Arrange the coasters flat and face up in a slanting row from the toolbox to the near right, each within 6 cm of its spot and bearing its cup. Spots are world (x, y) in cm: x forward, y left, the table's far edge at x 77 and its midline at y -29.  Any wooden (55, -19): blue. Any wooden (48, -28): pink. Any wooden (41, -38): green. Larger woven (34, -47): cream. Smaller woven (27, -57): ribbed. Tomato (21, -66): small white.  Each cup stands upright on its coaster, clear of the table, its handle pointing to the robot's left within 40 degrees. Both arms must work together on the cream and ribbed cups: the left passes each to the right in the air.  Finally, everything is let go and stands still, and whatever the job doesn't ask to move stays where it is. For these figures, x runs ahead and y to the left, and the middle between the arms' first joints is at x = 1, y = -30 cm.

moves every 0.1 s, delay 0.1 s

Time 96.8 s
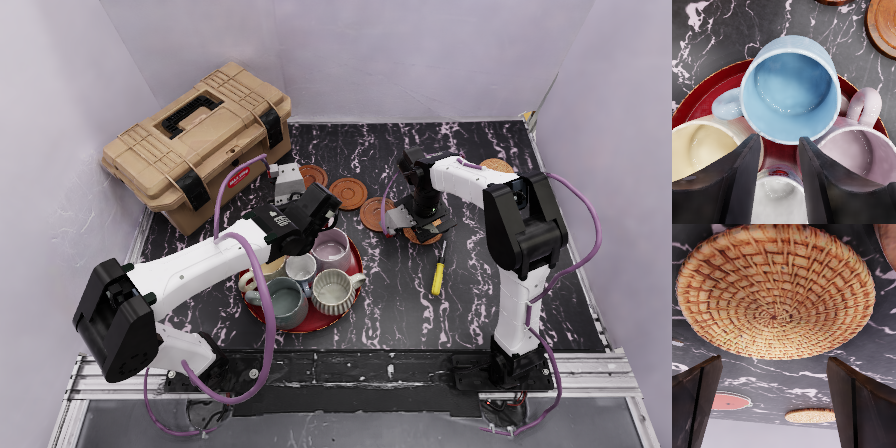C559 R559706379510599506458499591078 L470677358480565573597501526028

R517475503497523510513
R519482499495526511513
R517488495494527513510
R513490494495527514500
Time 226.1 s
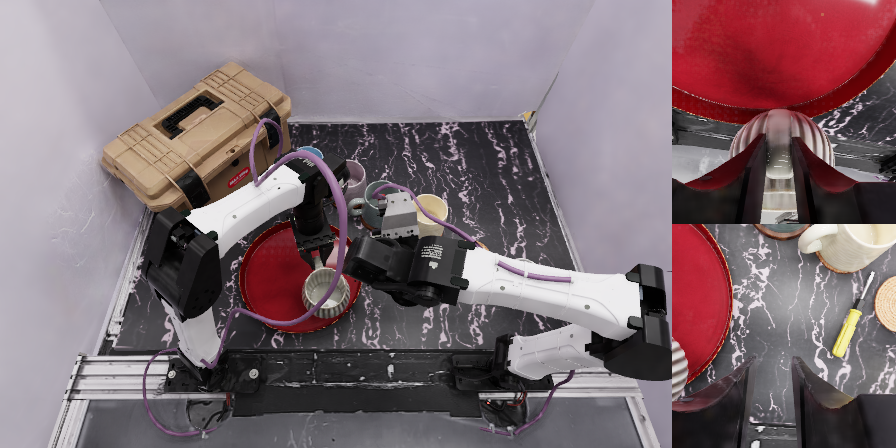C559 R520666331500566575599488510027 L483685337500600494594503533016

R477492500506502492500 L498504503498483496490
R467490500506501492500 L494505503498481496490
R475493500506501492500 L496505503498484496490
R478495500506501491500 L494504503498485496490
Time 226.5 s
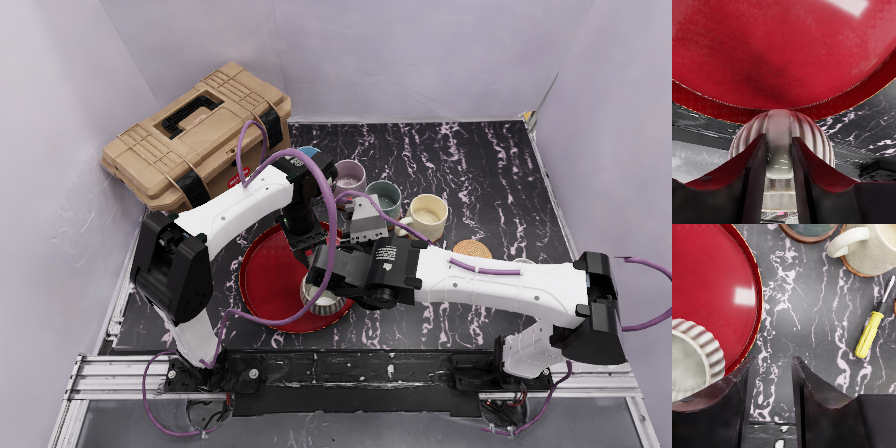C559 R508665330501565576598485511027 L479685337500600494589502546016

R478494499506501491500 L493504503498486496490
R472491500507500491500 L490506503498486496490
R482494500507500492500 L494505503498489496490
R489496500506500491500 L501505502499493496490
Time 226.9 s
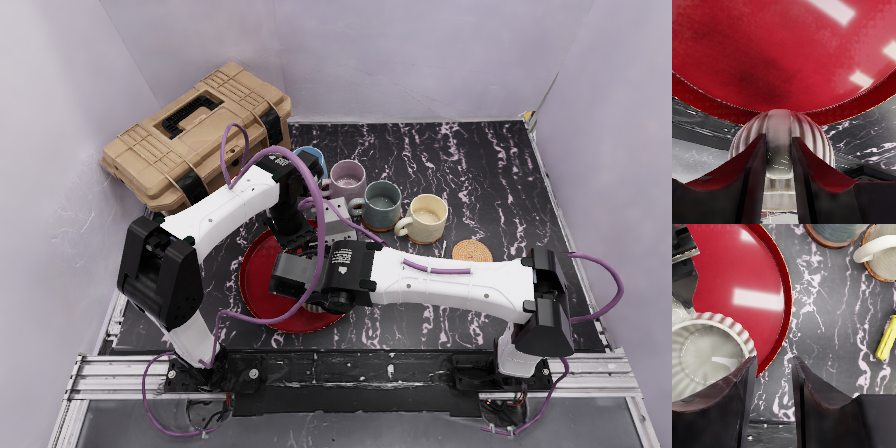C559 R496665329502564577598482512027 L474685338501600494583502556016

R494494501506501491500 L507505502499496496490
R490490502507501492500 L508506501498497496490
R495493502506501492500 L508506501498498496490
R503498501506500492500 L508506501498498496490
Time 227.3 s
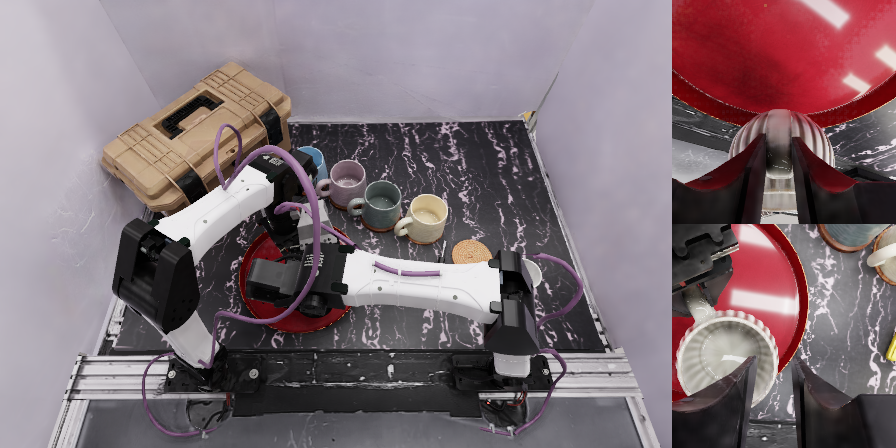C559 R490666328504563577597479512027 L475685338502600495582501557016

R507500502506500492500 L507505501498498497490
R508501503506501494500 L505504501498498498490
R509504503506501494500 L503504500
R510506503506501494500 L502504500
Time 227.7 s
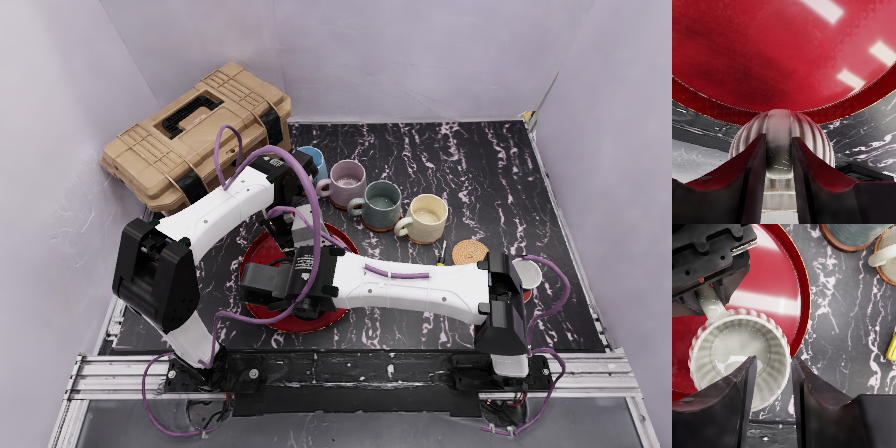C559 R490667328505563577597478512027 L476685338505600494581499558016

R511509503506500494500 L500504500
R510508503506500495500 L499503500
R509505504506500496500 L499502500
R507498504506500497500
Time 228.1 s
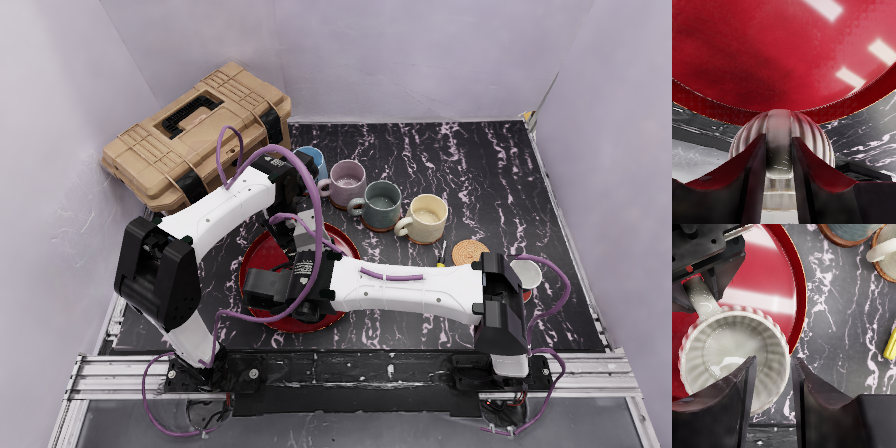C559 R492671328507563577596475512027 L476686338505600493581500559016

R507494504506500498500
R507492504506500497500
R508493504506500497500
R509492504506500496500
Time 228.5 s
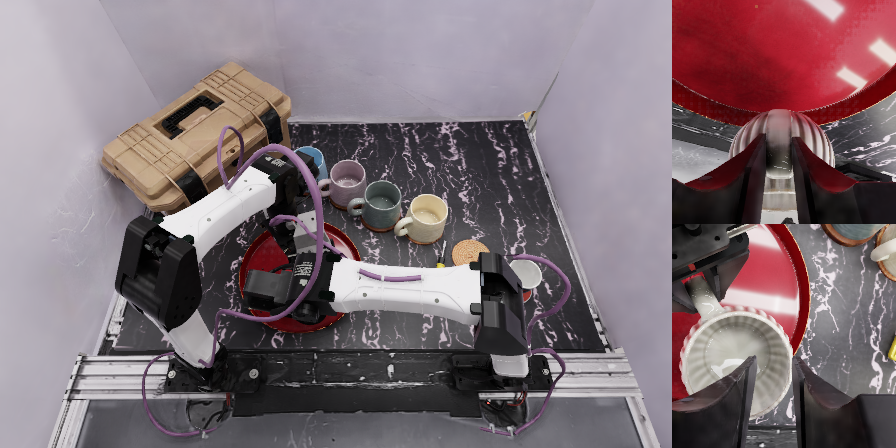C559 R491671328507563577596475511027 L476686338505600493581500559016

R509492504506500496500
R508492503505500497500
R507494501504500498500
R506495500
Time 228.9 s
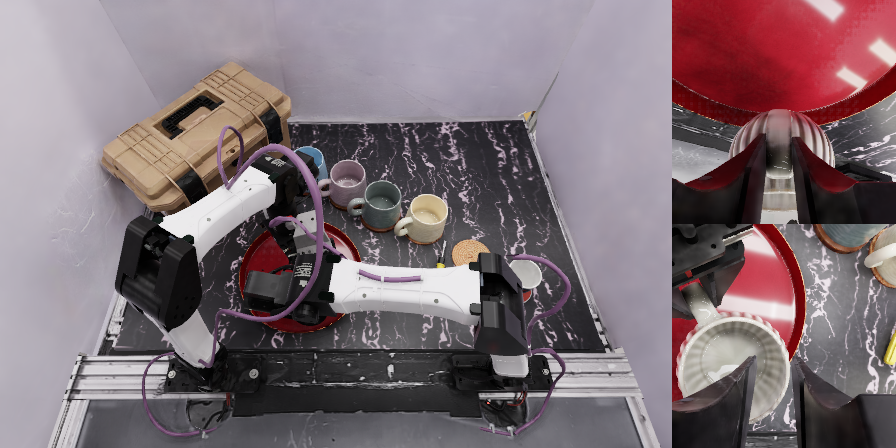C559 R492671329508560580596473510027 L476686338505600493581500559016

R504495499
R502495500
R501495500
R500497500
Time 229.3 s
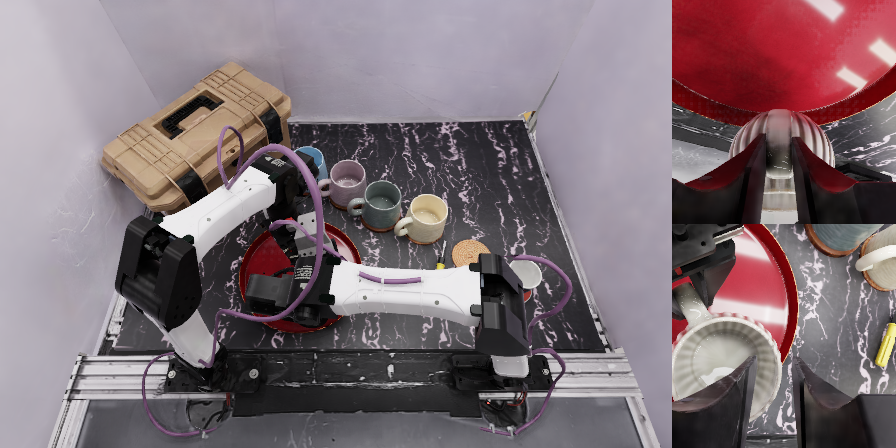C559 R493670329509558581595472510027 L476686338505600493581500559016

hold
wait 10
R502507501499500500500
R504514503498501500500
R507521503
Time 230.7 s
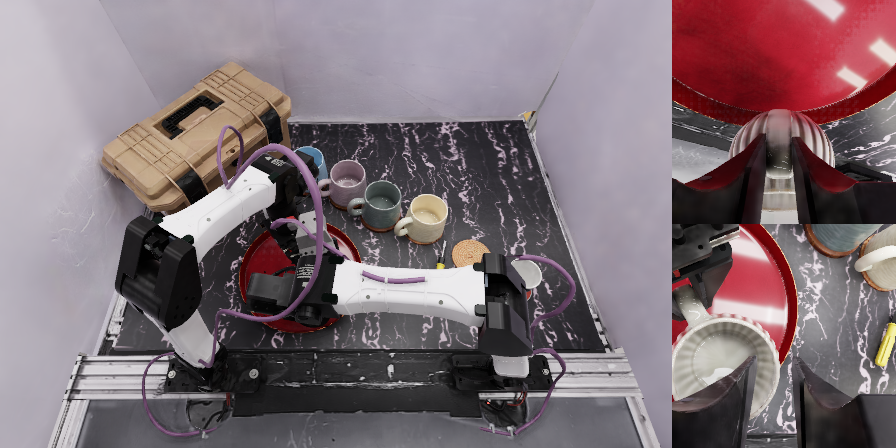C559 R494671329509558581595471510027 L476686338505600493581500559016

R508523503
R507519504
R504514503498500503500
R502511502498500503500
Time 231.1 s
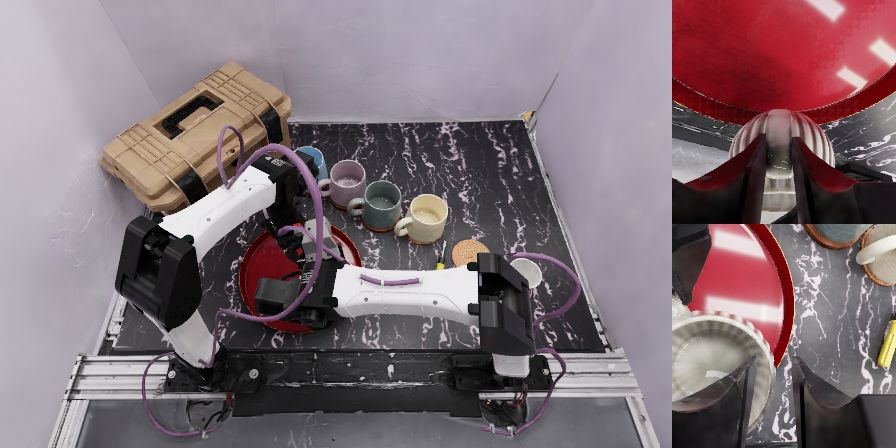C559 R497677330511558580595470509027 L476686338505600493581500559016

R501510500498499502500
R501511499
R502510499
R500507496
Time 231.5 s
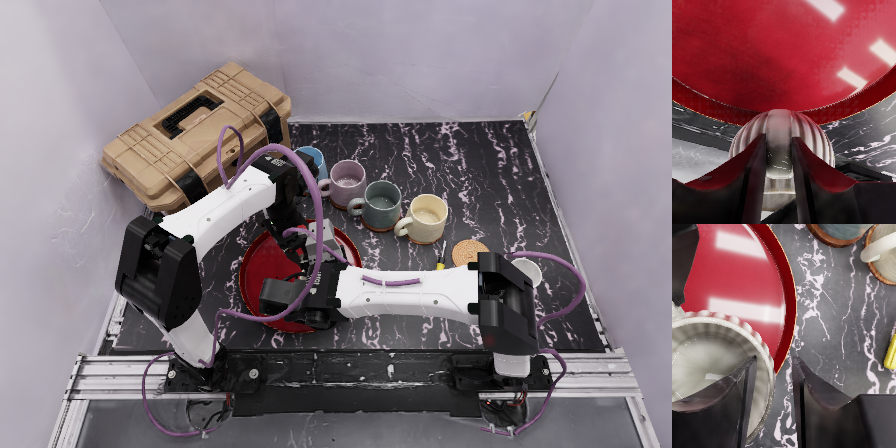C559 R497680331510558581595471509027 L476686338505600493581500559016

R498503494498497501500
R498501494498497501500
R499501495
R500501495
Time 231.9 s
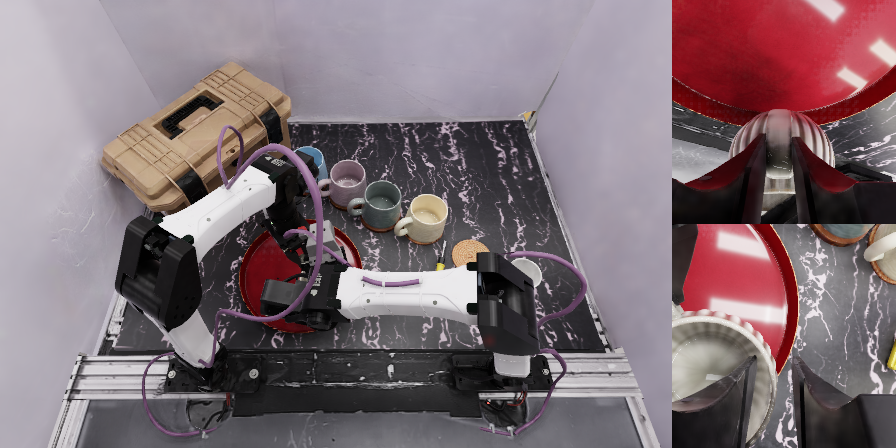C559 R497680331509558581596472509027 L476686338505600493581500559016

R500502495
R500502496
R499502496499499500473
R499502498499499500473
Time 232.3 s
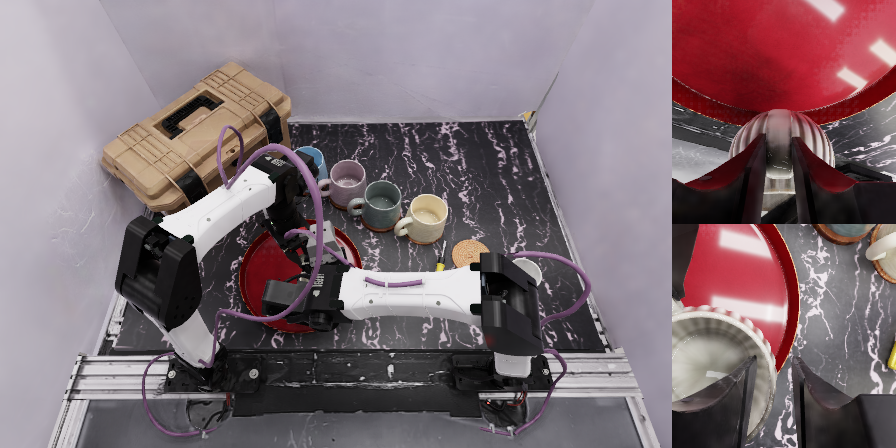C559 R497680330508559580596473511018 L476686338505600493581500559016

R500501499500500500482
R500501499500500499493
R501501499500500499493
R501501499500500499493
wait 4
L501501501501501499527
L501501501501501499527
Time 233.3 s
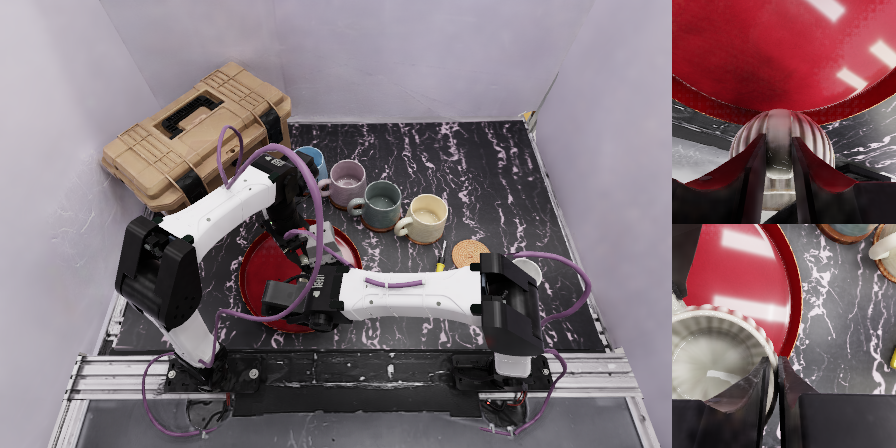C559 R497681329508560580596473511007 L476686338505600492581501559028

L501501501501501499524
R499498503
R499497506
R499497506
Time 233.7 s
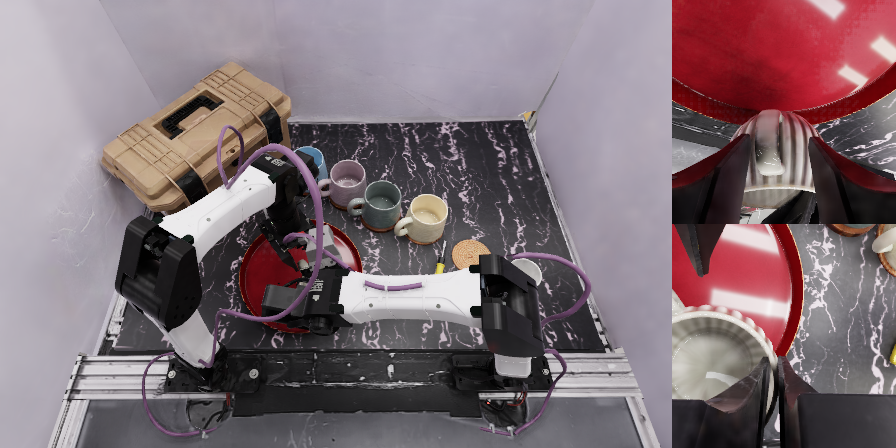C559 R497682328507561579595472513007 L476686338506600493582499558042

R499497506
R499497505 L498501499
R499497505 L498501499
R499497505 L498490498
R499497504 L498480498
R500497504 L497469500
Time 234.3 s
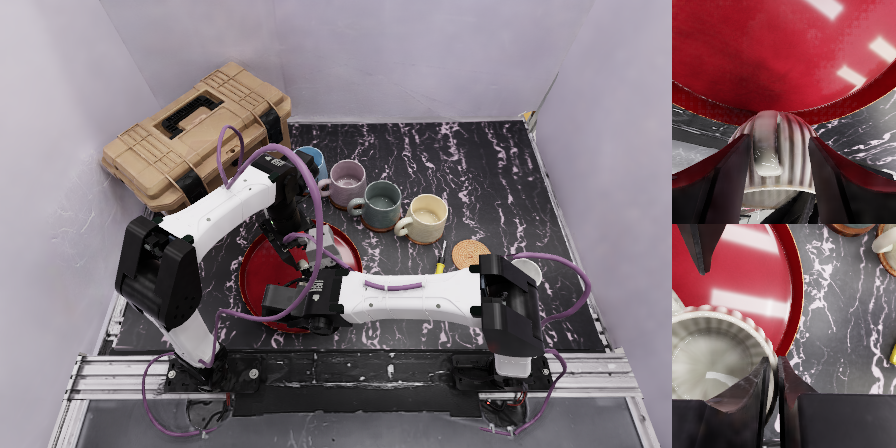C559 R497681328508561579595472512007 L477685339506600493582499558042

R499497503 L495461501
R507498506 L488467512502501504500
R514499508 L480476521503503507500
R515500507 L481488518502503508500
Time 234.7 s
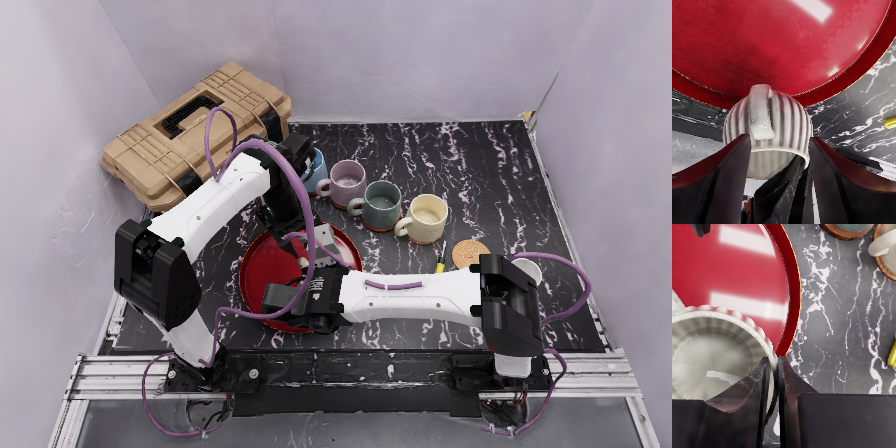C559 R499683330510560580595471511007 L476672345508600501581493559042

R527499510500497501494 L480499522505505511500
R533493512500495503494 L481506524507507514500
R531490511500494505494 L484505524508508513500
R531488514500492505494 L485504525511508512500
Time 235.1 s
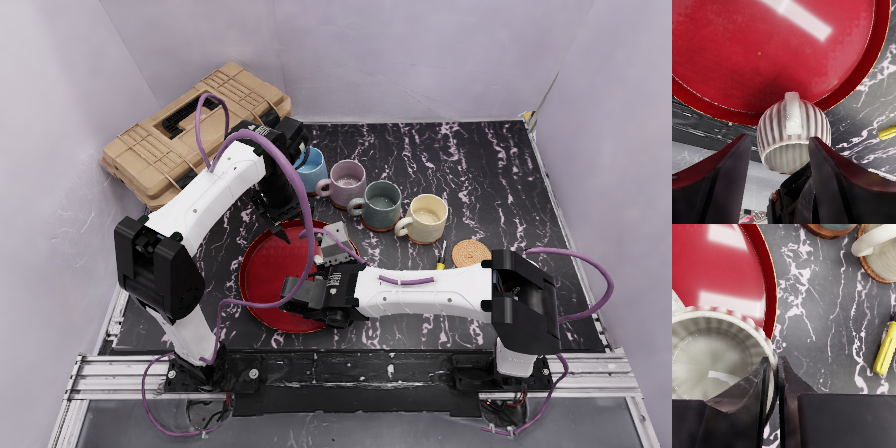C559 R509684334511559580594467511007 L472672350501600506583496555042

R527492514500490506494 L485505521512508512500
R531498514499488504494 L485506521513508512500
R520499509498489504494 L489505516510506510500
R515498509497487505494 L489505510511506510500
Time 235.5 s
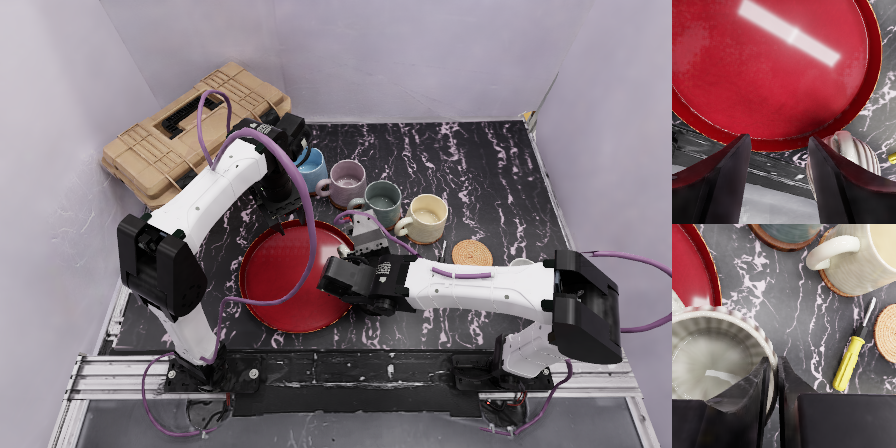C559 R523681339508558581593467514007 L469673355493599514586499551042

R514500509497484506494 L488503507513506509500
R522503510496482506494 L487503504515507510500
R515501508497485506494 L491500504513506508500
R510497509498482507494 L493499503515507508500
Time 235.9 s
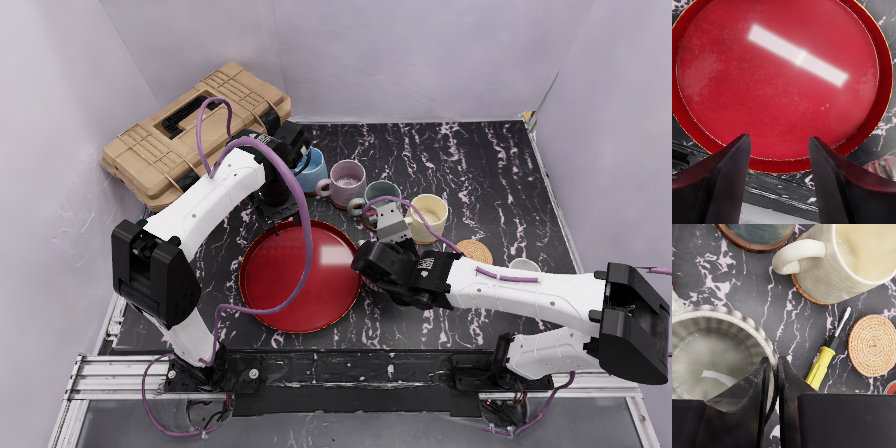C559 R535682343504559581592466520007 L466675355488596523588500547042

R507499511498479507494 L492502499516507508500
R515503512497477507494 L490505493516507510500
R509500510499480506494 L492500497514506508500
R503496510500477507494 L493499495516505507500
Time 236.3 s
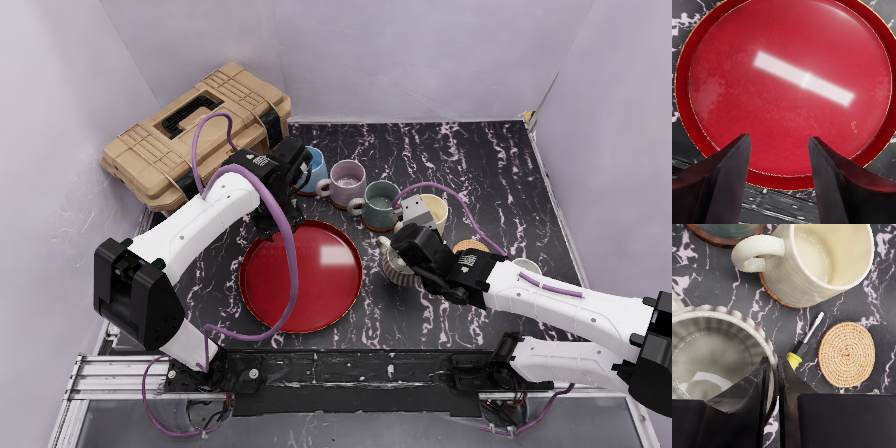C559 R547682347499561580590466527007 L464676351485593534591500542042

R500496512501473508494 L492502490517506508500
R502498512500474509494 L491505484515506508500
R510496515502473508494 L494501484514505507500
R505494516503469508494 L497499488514503506500
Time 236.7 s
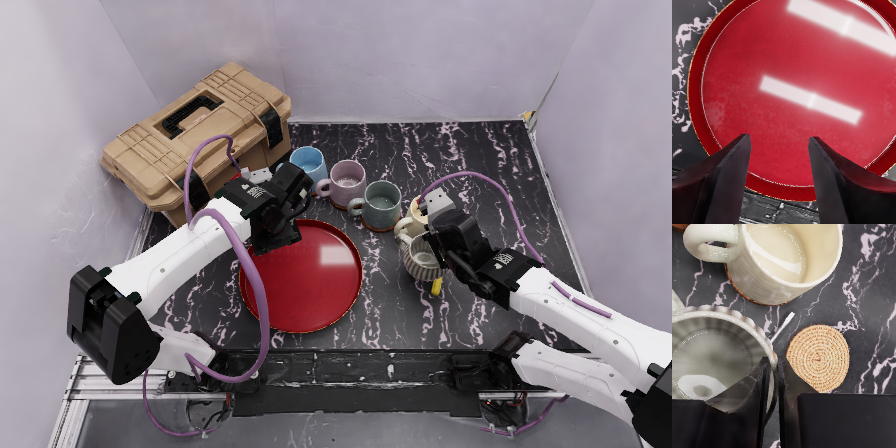C559 R559683351491564577587468537007 L462677344484587547594499535042

R494494513503470509494 L498501493511501505500
R497493515505468508494 L498502497508499504500
R496492516506465509494 L498500505506497503500
R490491514506468510494 L498500507505497503500
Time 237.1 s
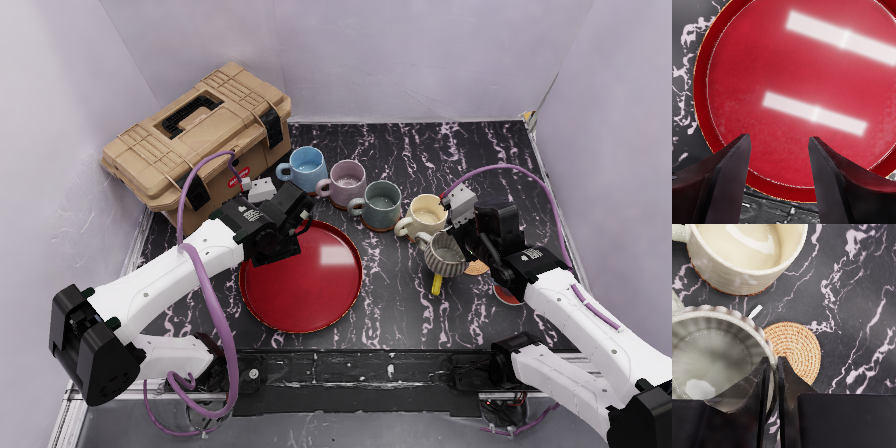C559 R567684354482566573583470548007 L462677341483584551595500532042

R498492517507468509494 L498501505504498503500
R495491519508464509494 L499501505504498502500
R494488519509465510494 L499501504503498502500
R501485522511466509494 L499502503
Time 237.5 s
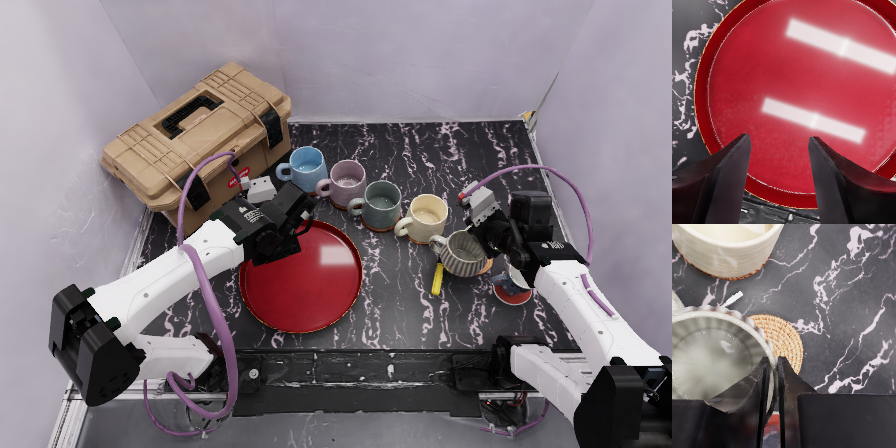C559 R580688358472569567576474559007 L461677342481582553594500534042

R497484521512465509494 L499501502
R491486519511466510494 L500502500
R489492515511470510494 L500503499
R483495511511473511494 L500502499
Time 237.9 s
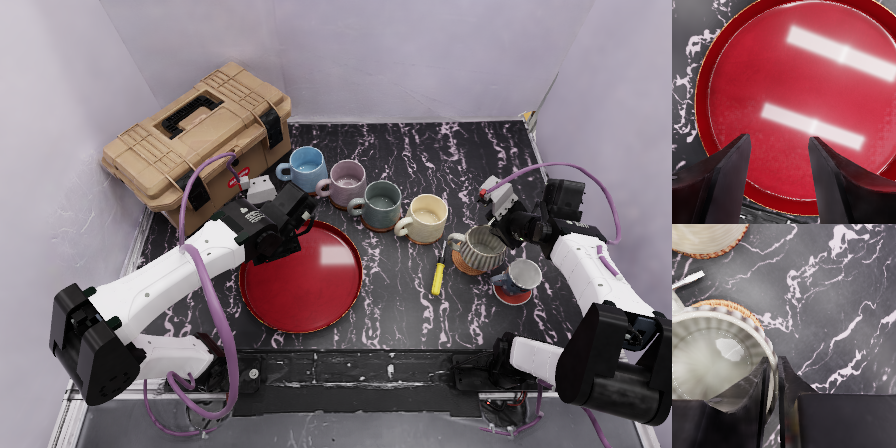C559 R587689362464570562567473569007 L461677343480582554594500535042

R478495509510476512494
R476494508510481512494
R476492508511484512494
R474491508511486512494
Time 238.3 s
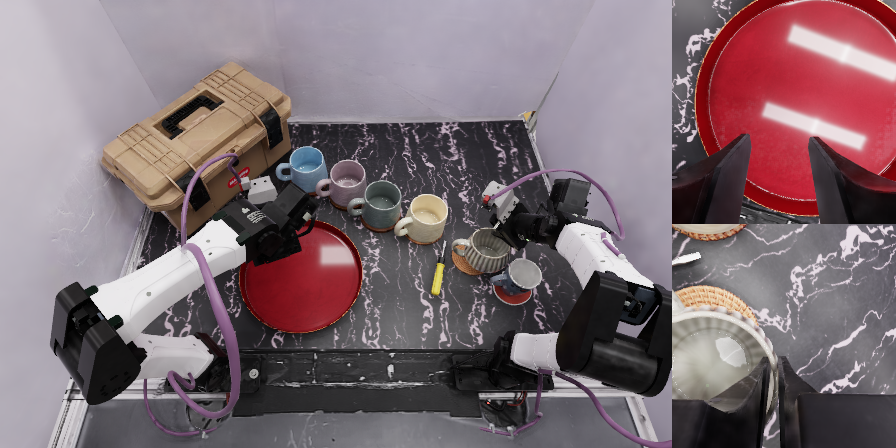C559 R588693362458570557559474576007 L461677343480582554594500535042

R474493508510488513494
R474497506509489513494
R474499505509489513494
R474499503508489513494
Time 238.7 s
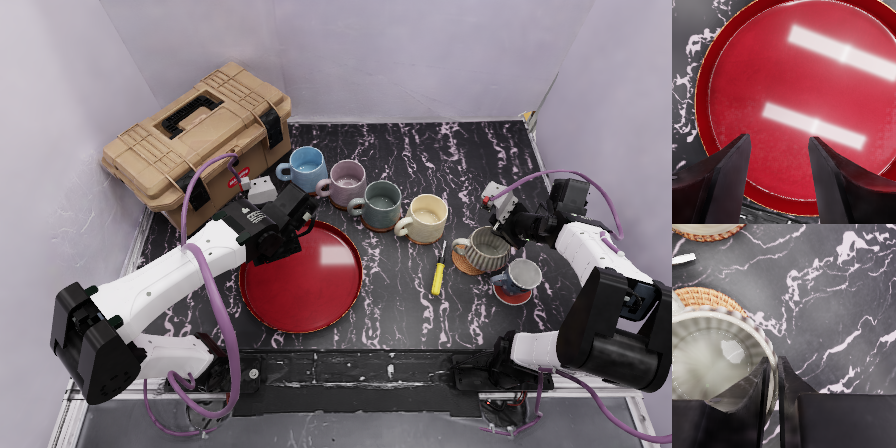C559 R588694363457569558558472576007 L461677343480582554594500535042

R473497503508489513494
R474497502507489513494
R474497500506489513494
R474497500506490513494
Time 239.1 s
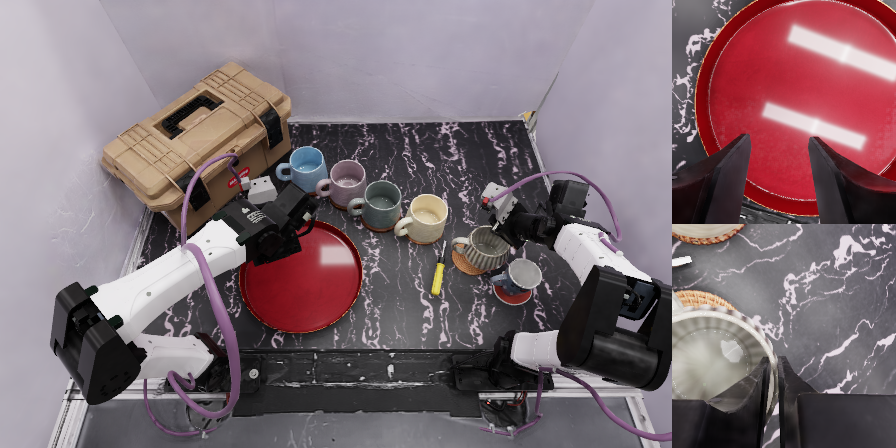C559 R588694364456568559558470576007 L461677343480582554594500535042

R474497499506490513494
R474497499505490513494
R475496499505490512494
R476496497503491512494
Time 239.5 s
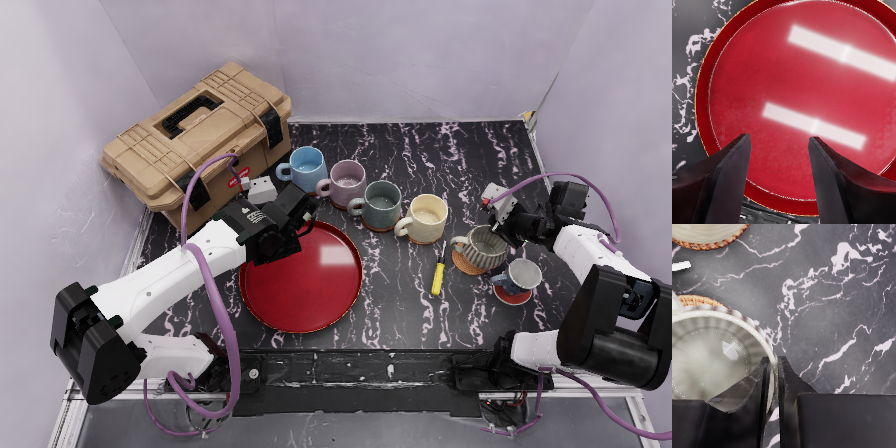C559 R587694365454565561557469576007 L461677343480582554594500535042

R479496496502492511494
R482496496501494510494
R485496497500495508494
R488496497500496507494
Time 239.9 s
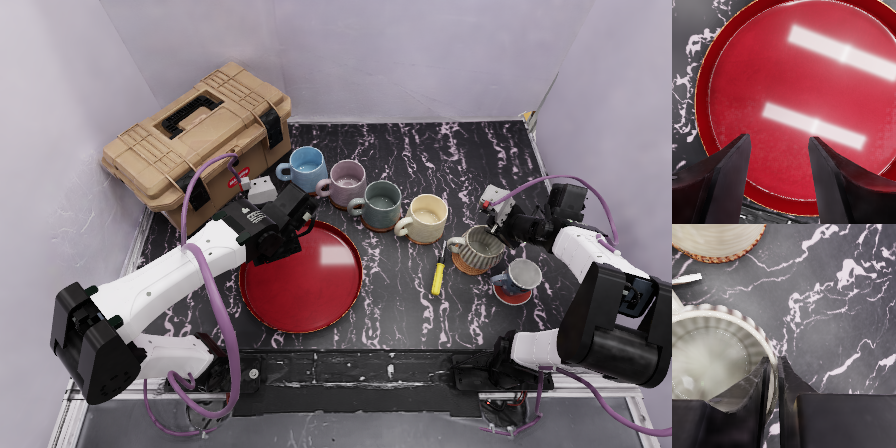C559 R584694365448561560555470578007 L461677343480582554594500535042

R491495498500497505494
R493496499500498504494
R496496500
R499496502
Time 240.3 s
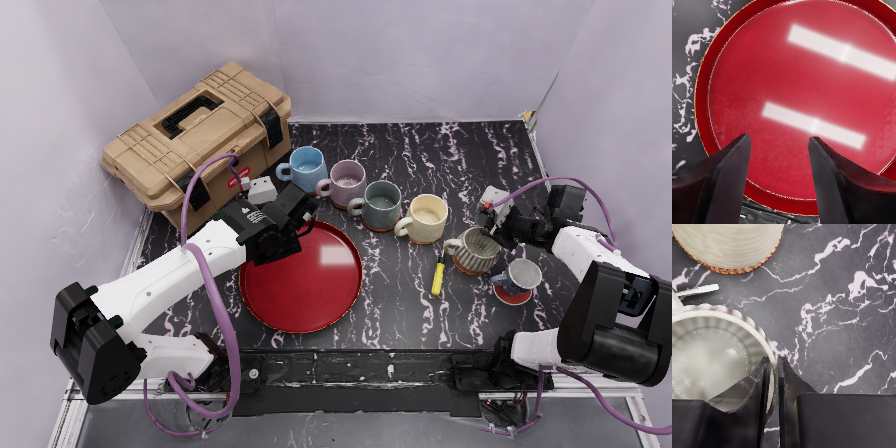C559 R581694363444560557554474580007 L461677343480582554594500535042

R501496503
R501496504
R502496504
R502496504
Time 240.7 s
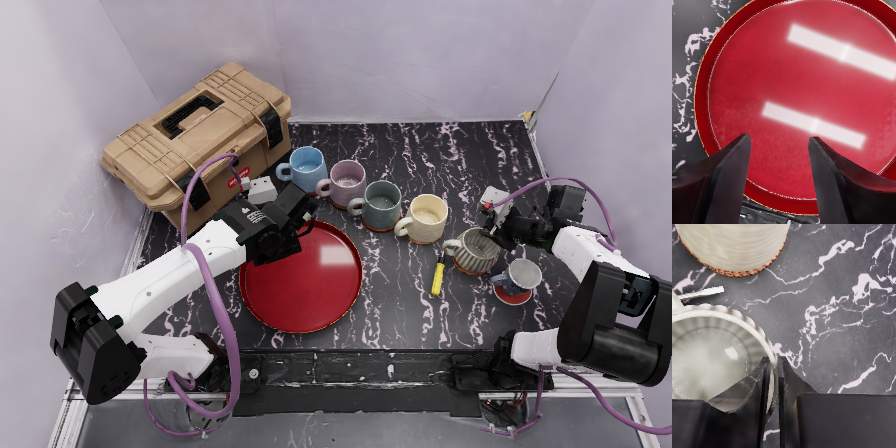C559 R581694363443559557554475580007 L461678343480582554594500535042

R502496504
R502496504
R502496504
R502496504
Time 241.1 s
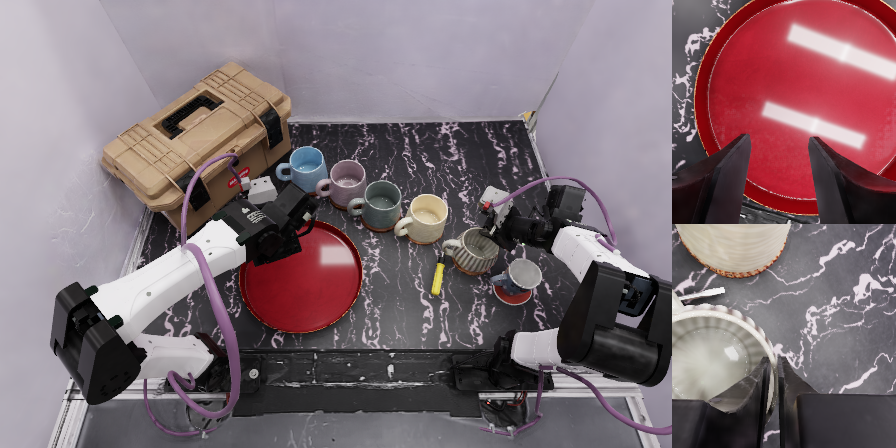C559 R581694363443559557555475580007 L461678343480582554594500535042

R503498504502500498530
R503499503502500498530
R503500503502500498526
R503504499
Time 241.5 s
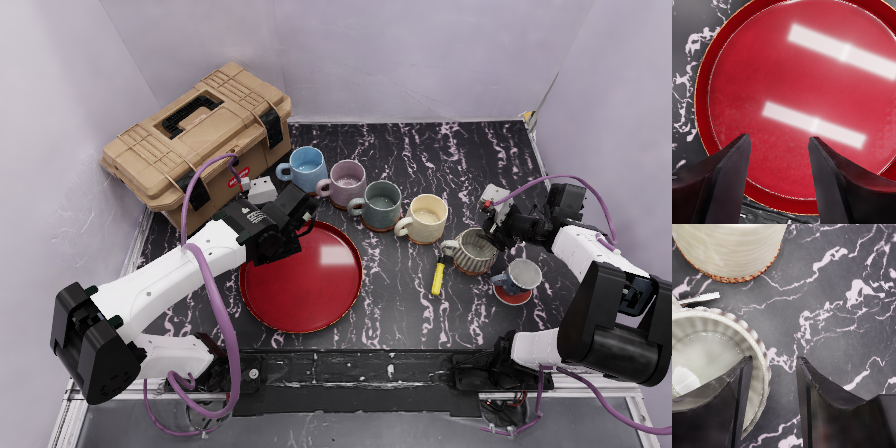C559 R581692365443557559554472579035 L461678343480582553594500535042

R500493494
R498481491
R495464487497501499500
R493452484497501499500
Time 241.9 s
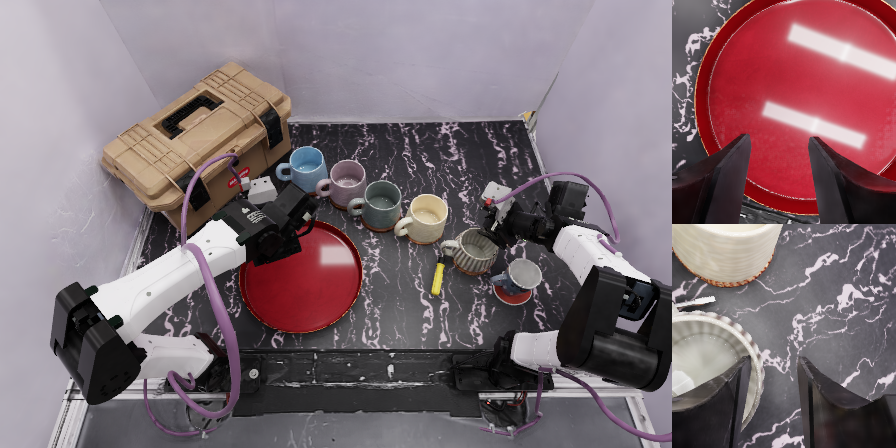C559 R581686365443556560554470579035 L461678343480582553594500535042

R494448483495501500500
R496450482492502500500
R498462483489502501500
R499472483488502501500
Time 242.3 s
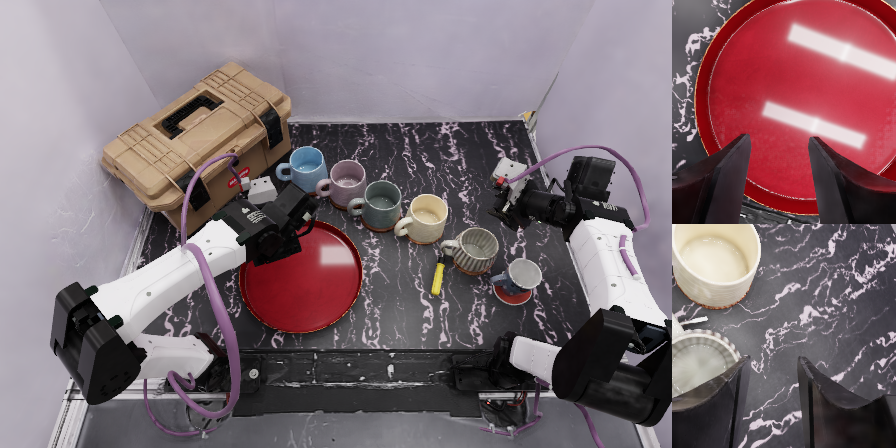C559 R580664366444553564553464577035 L461678343480582553594500535042

R499493482487502501500
R500507483488501501500
R500517485488501501500
R501517488490501500500
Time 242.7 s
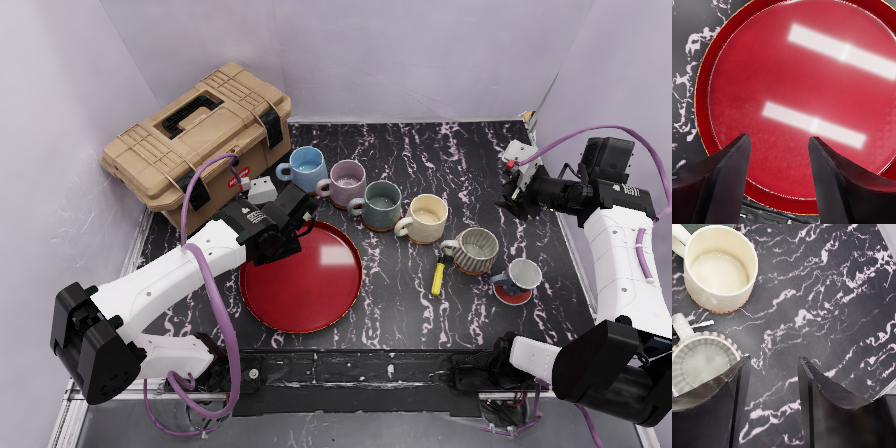C559 R579658363443555561554468578035 L461677343480582554594500535042

R502515491492501499500
R503513493493501499500
R504512495494501499500
R504510497496501498500
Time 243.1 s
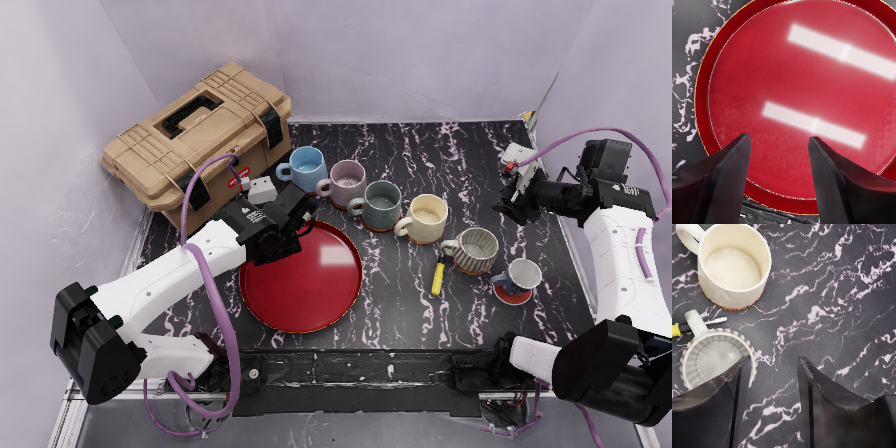C559 R578660362442557559554473580035 L461677343480582554594500535042

R505507499498501498500
R505503500500501497500
R504502500
R502502500
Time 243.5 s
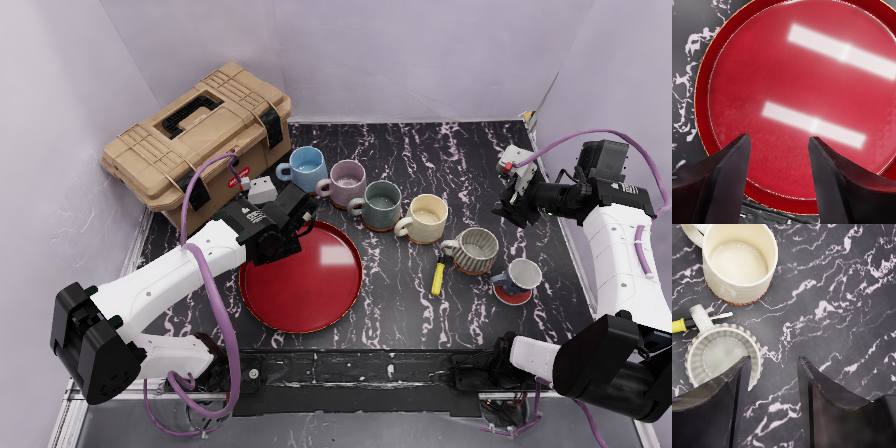C559 R579661361443559558554474580035 L461677343480582554594500535042

hold
hold
hold
hold
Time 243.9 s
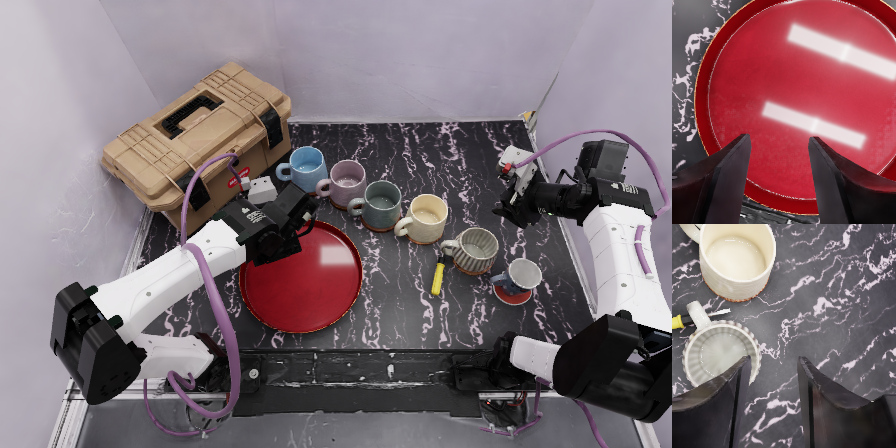C559 R579662361444560558554473580035 L461677343480582554594500535042

hold
hold
hold
R500498501
R500498501
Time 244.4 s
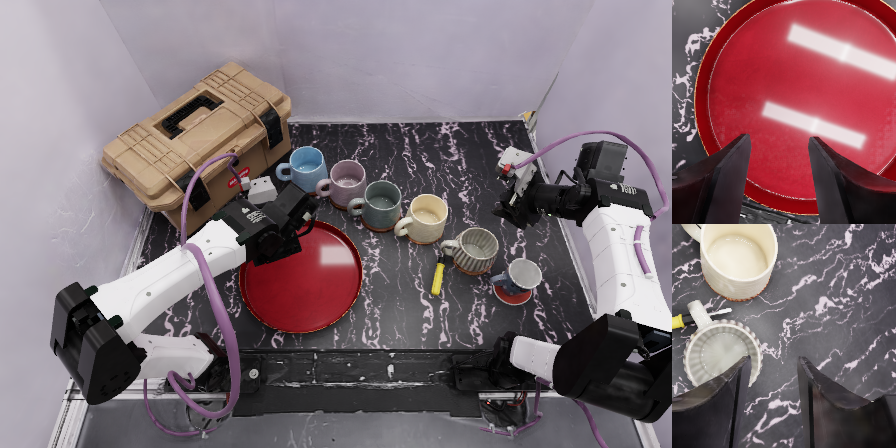C559 R579662361444560558554473580035 L461677343480582554594500535042

R500498501
hold
hold
hold
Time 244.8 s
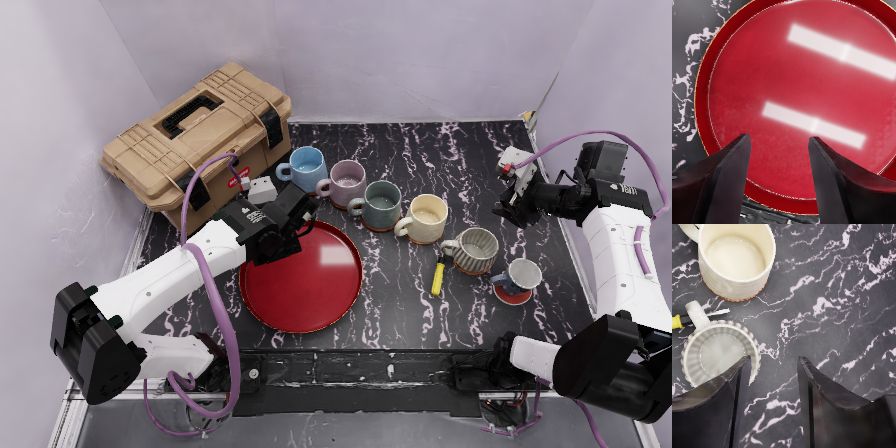C559 R579662361444559558554473580035 L461677343480582554594500535042

hold
hold
hold
hold
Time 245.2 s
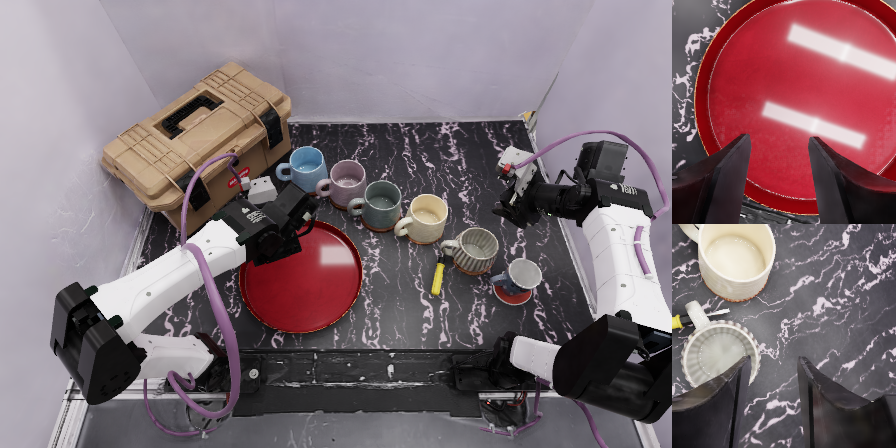C559 R579662361444559558554473580035 L461677343480582554594500535042

done
